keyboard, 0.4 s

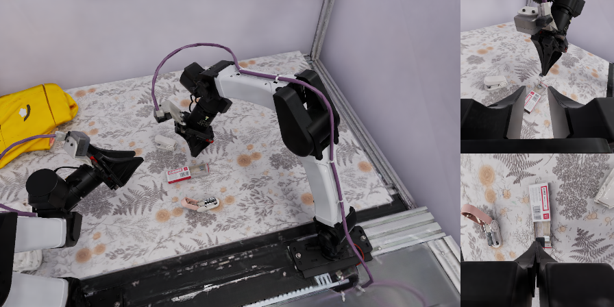R -102 701 508, -53 80 -29, -20 22 96, 0. L -235 617 435, 67 -9 74, 70 -24 -67, 32. Camera 795, 0 81 58, 100 0 0

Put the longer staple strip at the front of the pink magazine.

R> d2 r14 w2 k14 e8 j2 L> x1
